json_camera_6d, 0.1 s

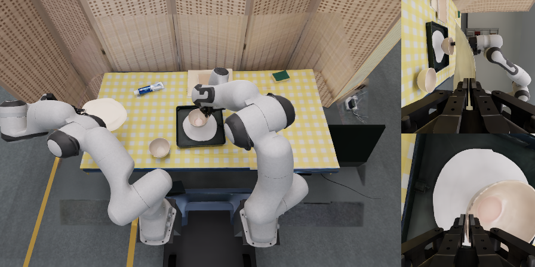R 40 -109 1341, -16 54 83, -94 18 -30, 5. L -575 -106 1146, 99 -3 15, 12 -48 -87, 3. Camera 1233, -2 -46 -89
{"right": {"position": [0.040, -0.109, 1.341], "rotation": [0.314, 0.825, -0.471, -0.935, 0.184, -0.303], "gripper": 0.005}, "left": {"position": [-0.575, -0.106, 1.146], "rotation": [-0.092, -0.880, 0.467, 0.116, -0.475, -0.872], "gripper": 0.003}}

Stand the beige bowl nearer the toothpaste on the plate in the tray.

{"right": {"position": [0.045, -0.094, 1.352], "rotation": [0.348, 0.828, -0.440, -0.922, 0.217, -0.321], "gripper": 0.000}, "left": {"position": [-0.575, -0.106, 1.146], "rotation": [-0.093, -0.880, 0.467, 0.116, -0.475, -0.872], "gripper": 0.000}}
